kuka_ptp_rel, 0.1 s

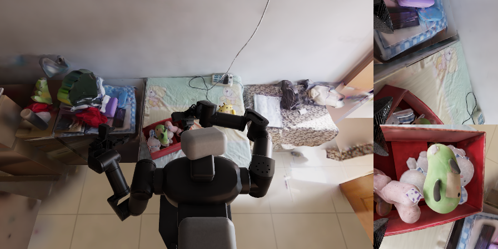R joints -71 -20 82 -101 -20 51 45, 426 124 151, 4 50 -87, 95 25 19, 92. L joints 13 16 46 -133 -18 54 -80, 374 448 222, 75 -29 -59, -38 -92 -3, 92. Camera -187 48 1382, 46 1 -89, 0 -100 -1

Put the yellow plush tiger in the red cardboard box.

R: PTP_REL {A1 -0.55, A2 0.00, A3 -0.42, A4 -0.58, A5 -0.33, A6 0.74, A7 0.28}
